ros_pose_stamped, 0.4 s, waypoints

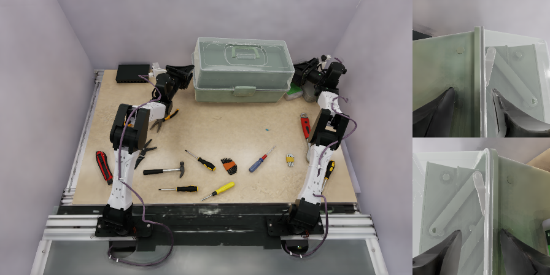R 653 -373 122, 72 69 -8, 3 -15 -99, 45. L 632 77 145, 93 -35 -6, 1 -13 99, 45. Camera -161 15 972, 48 -1 -88, -1 -100 0
right_pose: {position: {x: 0.6530, y: -0.3726, z: 0.1217}, orientation: {x: -0.692, y: 0.245, z: -0.308, w: 0.606}}
right_gripper: {position: 0.0445}
left_pose: {position: {x: 0.6323, y: 0.0767, z: 0.1447}, orientation: {x: 0.623, y: 0.377, z: 0.422, w: 0.540}}
left_gripper: {position: 0.0451}

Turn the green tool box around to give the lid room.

right_pose: {position: {x: 0.6547, y: -0.3642, z: 0.1111}, orientation: {x: -0.693, y: 0.250, z: -0.295, w: 0.608}}
right_gripper: {position: 0.0458}
left_pose: {position: {x: 0.6239, y: 0.0719, z: 0.1504}, orientation: {x: 0.624, y: 0.368, z: 0.425, w: 0.543}}
left_gripper: {position: 0.0457}
